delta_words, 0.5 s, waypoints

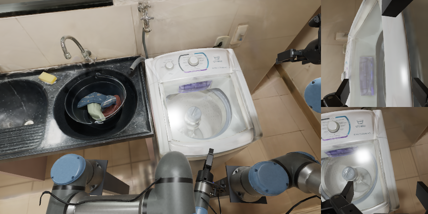R 462 490 456, 0 87 49, 100 1 -1, 88. L 253 934 242, 35 20 91, 4 97 -23, 88. Camera 925, -1 87 48, 100 1 0

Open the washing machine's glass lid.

L right 2 down 6 away 1 tipaway 1
